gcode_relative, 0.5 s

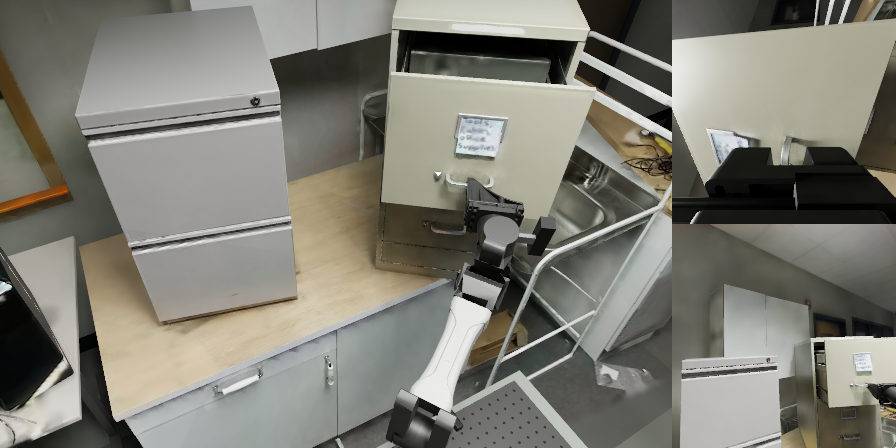R 276 -255 535, 77 -60 20, 15 -13 -98, 8. Camera -285 338 1163, 64 -33 -69, -47 -88 -1

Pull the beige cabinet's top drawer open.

G91 G1 X-9.4 Y7.3 Z0.0 A0.0 B0.0 C0.0 S0.0
